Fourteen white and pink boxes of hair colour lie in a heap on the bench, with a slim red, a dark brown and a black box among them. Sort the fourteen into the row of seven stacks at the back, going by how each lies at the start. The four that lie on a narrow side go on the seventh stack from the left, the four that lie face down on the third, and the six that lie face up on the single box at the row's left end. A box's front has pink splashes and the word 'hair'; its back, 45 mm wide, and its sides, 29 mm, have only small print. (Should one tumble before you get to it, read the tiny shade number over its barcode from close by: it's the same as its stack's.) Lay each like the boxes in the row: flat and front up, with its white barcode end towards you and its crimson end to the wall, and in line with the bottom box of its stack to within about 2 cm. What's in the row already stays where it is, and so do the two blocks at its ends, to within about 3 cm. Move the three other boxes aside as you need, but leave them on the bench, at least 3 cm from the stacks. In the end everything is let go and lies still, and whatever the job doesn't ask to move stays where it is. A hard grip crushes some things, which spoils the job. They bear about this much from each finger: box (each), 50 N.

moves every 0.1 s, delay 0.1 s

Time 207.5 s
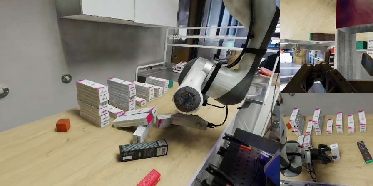C520 R561570419533538586407500536065e595440345

R504460497479492492518
R507464494469488488510
R509470493462485486500
R510475492460483486500
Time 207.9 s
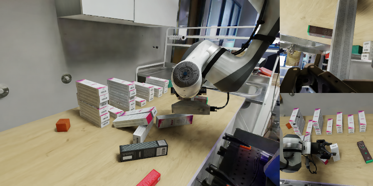C520 R560562420533550580405516529088e607437339

R508481491459482486500
R506485490458481485500
R502489490456479484500
R498491492454478483500
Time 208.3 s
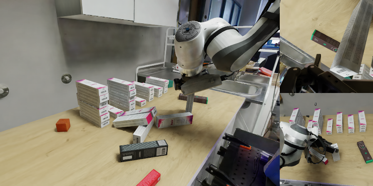C520 R563556420533573559407538506088e621436333

R495494493452476483500
R494495493450476481500
R493499494449477480500
R491502495449478479500
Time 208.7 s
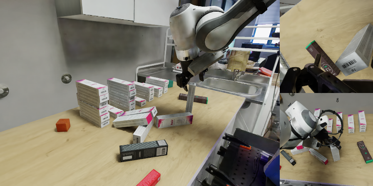C520 R565553419539588528418547467088e621436336

R489507496449478479500
R488510498449478479500
R487514498449479479500
R486516499449480479500
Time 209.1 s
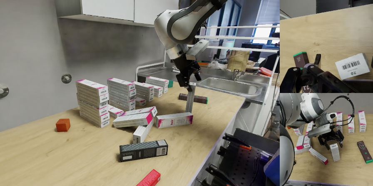C520 R567554417556583496439537430088e605439348

R486519500454483482500
R486521501459486484500
R486520501469491490500
R487517500478495494500
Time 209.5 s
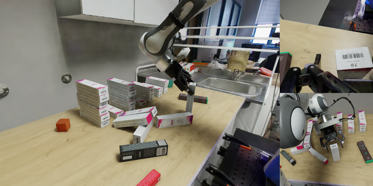C520 R567560417574563476460513409088e584449361

R487509499487498498500
R488501497492500501500
R489496496495501503500
R490494495496501503500
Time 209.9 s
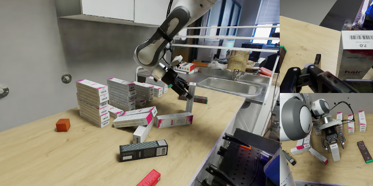C520 R566565419579555472464504407088e576456367

R491495494496502503500
R492496493497502503500
R494497495498502503500
R496498497
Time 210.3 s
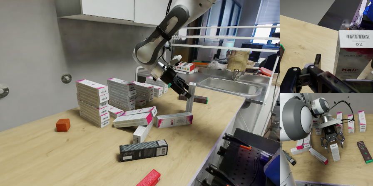C520 R564564418578555470463502407088e576456367

R499498498
R500498498
R501499498
R501499498
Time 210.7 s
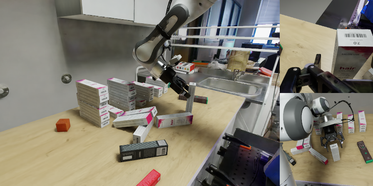C520 R563564418577556469463500407088e576456368

hold
hold
R502500499
R502500499
R502501499
R502501499
R502501499
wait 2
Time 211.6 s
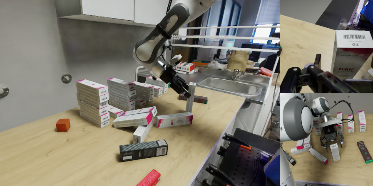C520 R563563417577556469463500407088e577456367

hold
hold
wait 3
R499501501500500500460
R499501501500500500460
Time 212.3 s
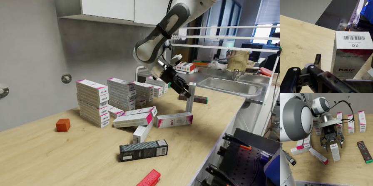C520 R563563417577556469462500407086e577456367

R499501501500500500460
R499501501500500500460
R499501501500500500460
R499501501500500500460
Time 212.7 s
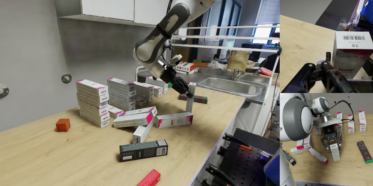C520 R563563417577556469462500407052e577456367

R499501501500500500460
R499501501500500500460
R499501501500500500460
R499501501500500500460
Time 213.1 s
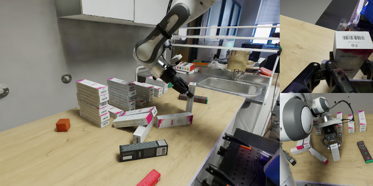C520 R563563417577556469462500407045e577456367

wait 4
R499494501
R499488501
R498473510501500502490
R498458518502500504490
R500452543508502513490
R503450565512503522490
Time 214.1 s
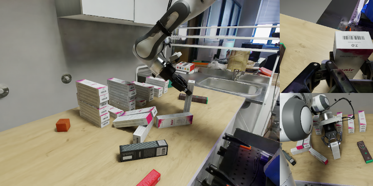C520 R562560420575559470462501408045e579455367

R507458584518505531490
R510466594521506537490
R506474595523507541490
R498481591523506543490
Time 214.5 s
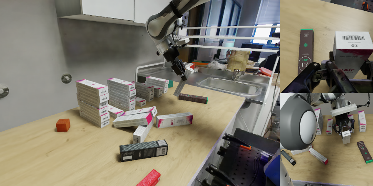C520 R561549447551584481456506411045e589449366

R484487585523506544490
R472491580523505543490
R458495575523505542490
R449497572524505541490
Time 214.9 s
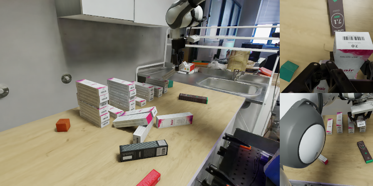C520 R556544477505600503445506417045e599446367

R447506566522505538490
R449516563520504534490
R461534548515503525490
R471548536511501517490
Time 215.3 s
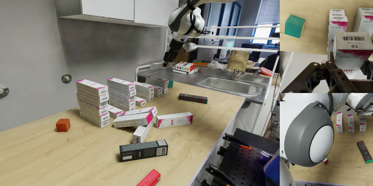C520 R541544497466590527438501422045e599449373

R482546521506500510490
R488537512504498505490
R491518508502497503490
R492504506502497502490
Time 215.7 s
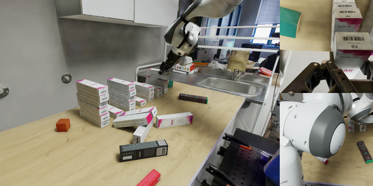C520 R537558503458584534435499424045e596455381

R492497504502497501490
R493496503502497501490
R493497502501497501490
R494498501501497501490
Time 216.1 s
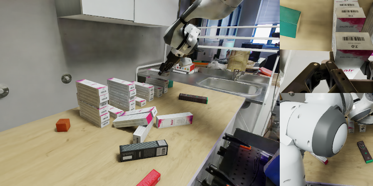C520 R537559504457583535435499424045e596456382

R495499501
R497500501
R499502501
R500502501
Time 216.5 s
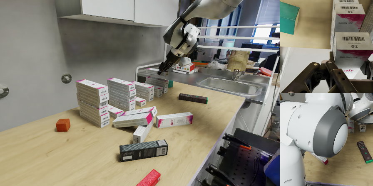C520 R535558504456583535437499422045e596456382

hold
hold
hold
hold
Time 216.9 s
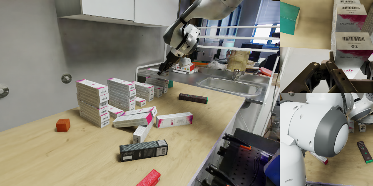C520 R535558505456583535437499422045e596456383

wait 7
R500504500
R500509502
R500514502
R500518502
R499518503
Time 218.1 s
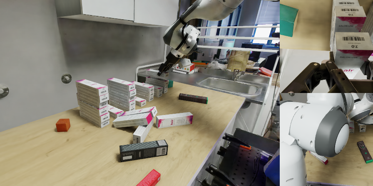C520 R535560504456583534437498422045e596457383

R499517504
R500513505
R500509506
R500505506
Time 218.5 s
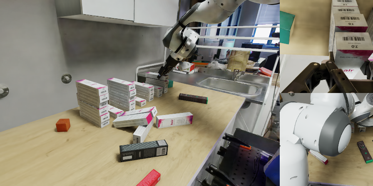C520 R535565504455583532438497422045e596458385

R500502505
R500502504502500500520
R501502504502500500520
R501502504502501500520
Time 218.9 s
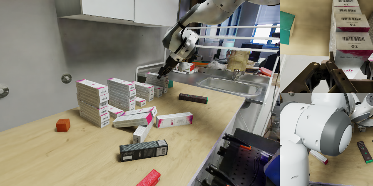C520 R535566504455583533438497422048e596459386

R501502503501501500514
R500502501500500500505
hold
hold
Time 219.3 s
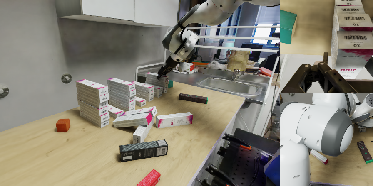C520 R535566505455583534438498422065e596459386

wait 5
R502493497
R504486495
R508473490
R511461485
R504461463498499498500
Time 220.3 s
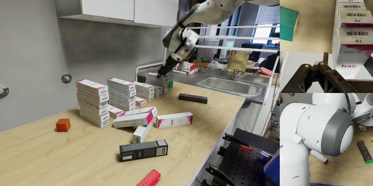C520 R535563506455582535438499422065e596458385

R497467441497499496500
R486481416495498493500
R476491398493497490500
R473499391492496487500
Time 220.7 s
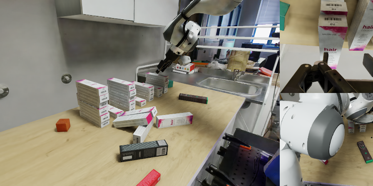C520 R531554495455583532440498420065e598452377

R473501390493496486500
R476503393493496486500
R477504395493496486495
R479505397492496486495
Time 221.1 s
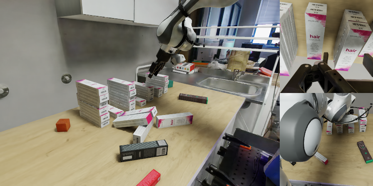C520 R517555466463590523446500416064e597445364

R479505399492496486500
R478506402493496486500
R477507403493496486500
R476510405494497486500
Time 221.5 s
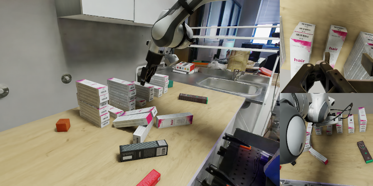C520 R505558437474595513453499412060e596442355

R475512408494497486500
R479514420496498489500
R481515432498499491500
R489516456500501493500
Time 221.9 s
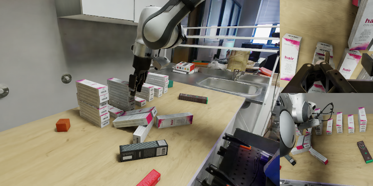C520 R494561409483598505458498409060e594442351

R496518473501502495500
R502514489501502496500
R505509498502503497500
R505504502502503498500
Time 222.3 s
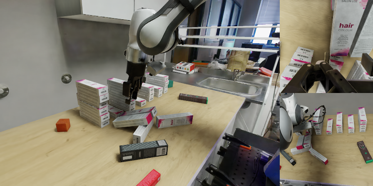C520 R490566399486599503459497409060e591442350

R504501502503502498500
R504500503503502498500
R504500503503502499500
R503500501502502499500
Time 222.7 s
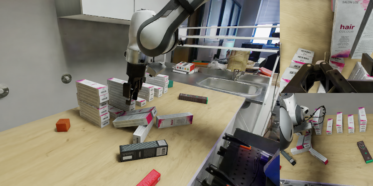C520 R491566400487599504458499409060e591443350

R503500500
R502500499
R502500499
R502500499
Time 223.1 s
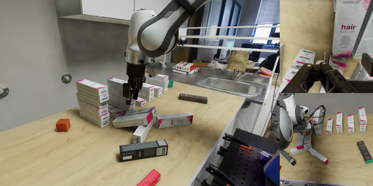C520 R491566400488599506457500410060e590443350

R502500499
R502500499
R502500499
R502500499
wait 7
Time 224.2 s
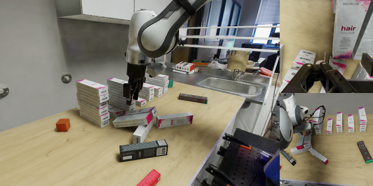C520 R491567400488599506457500410060e591443350

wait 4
R502496500499500498500
R503492499498500496500
R510487496494500487495
R515482493491500480495
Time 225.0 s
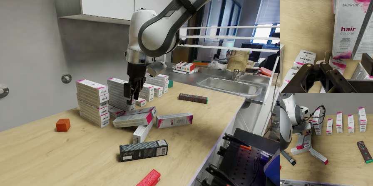C520 R493566399490599505457500410059e591442350

R514483493489500477500
R512489494489500476500
R505501496491499481500
R500511499493499486500
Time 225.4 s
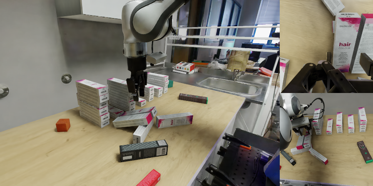C520 R500561397510599496456501410055e590443350

R495513501496499491500
R494510502497500494500
R493505502498500496500
R493501501498500497500
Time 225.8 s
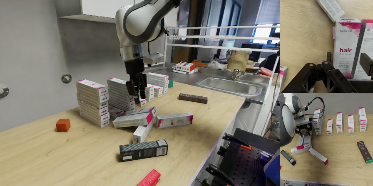C520 R501563396518598493457501410055e586445353

R494500501
R494500501
R494501501
R495502500
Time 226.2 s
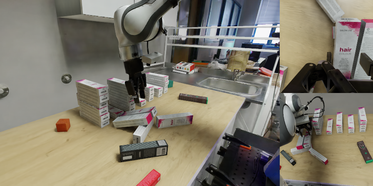C520 R500563396519598492457501410055e585446353

R497502500
R499501499
hold
hold
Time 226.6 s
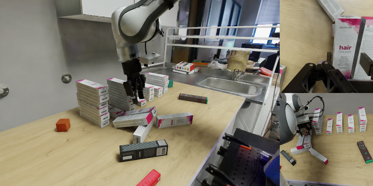C520 R499564397520597491457501410055e583447354

hold
hold
R502499500
R502499500
R502499500
R502499500
R502499500
R502499500
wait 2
R502500499
R502501499
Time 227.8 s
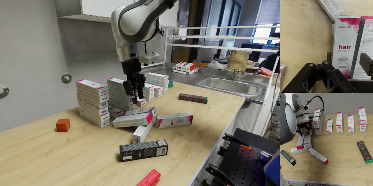C520 R499563397520598491457501410055e583447354

R502501499
hold
hold
hold
hold
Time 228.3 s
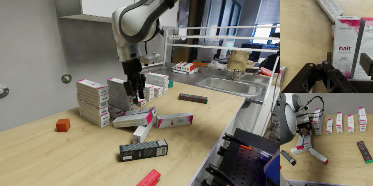C520 R499564396521597491457501410055e583447354

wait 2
R499504500
R500508500
R500512500
R499515500
R499517501
R498519501
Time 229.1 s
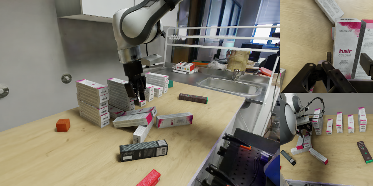C520 R501566396521597491457501410055e584447354

R498521502
R498522502
R498522502
R497521502
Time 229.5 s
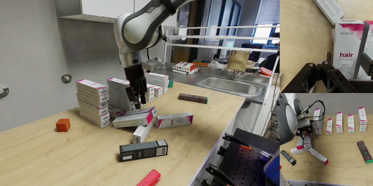C520 R502570395521597491457500410055e583447355

R497519503
R497518503
R497517503
R497516503
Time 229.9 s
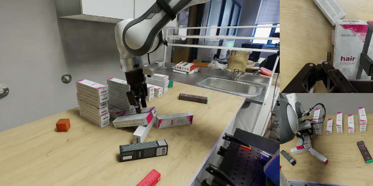C520 R502574395520597490457500410055e582448355

R497515503
R497514504
R497513503
R497511503
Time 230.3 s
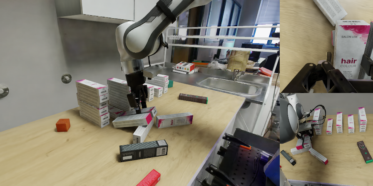C520 R503576395520597490457500410055e582448356

R496509504501499500460
R496508504502499500460
R495507504502499501460
R495507504501499501460
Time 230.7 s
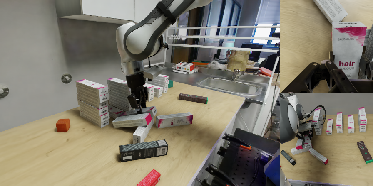C520 R503577395520597491457500410045e581448356

R496507503501500500460
R497506503501500500460
R498506502
R498506502
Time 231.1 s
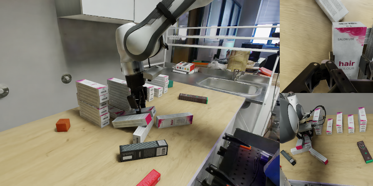C520 R502577395520598491457501410045e581448356

R498506502
R499506502
R499499502
R499492501
R498472502
R497452502
R489425502502502503490
R483404501503504505490
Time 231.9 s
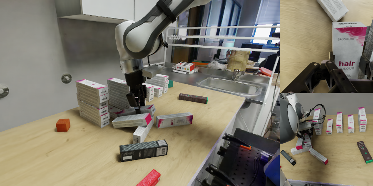C520 R501573396519598492457501410045e583447355

R474394500505506509490
R469392498505508511490
R456403497505509512490
R445414496504509512490
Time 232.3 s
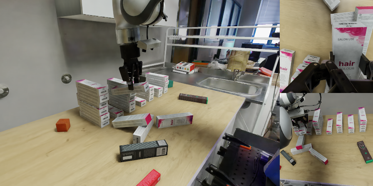C520 R492546399509600499452504413045e589443350

R429432497504509512490
R418447499504509512490
R414472501503508510490
R413493505504508509490
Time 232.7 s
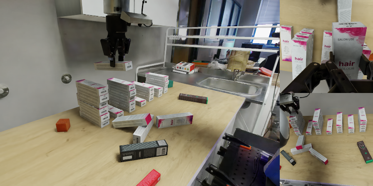C520 R474525398494600506443501418045e588444349

R426519506503506507490
R439537506503504506490
R460537505502502503490
R475528503
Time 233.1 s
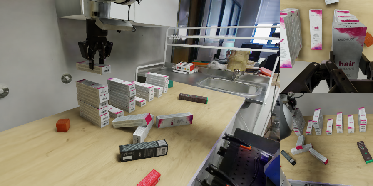C520 R455531399487599510438500422045e577450353

R486510502
R491496500
R494489500
R494487499
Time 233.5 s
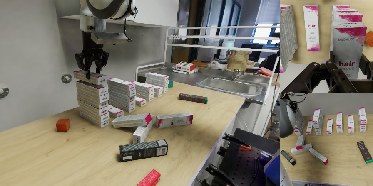C520 R451539400487599510437500422045e572454355

R495489499
R496490498
R498492498
R500495499
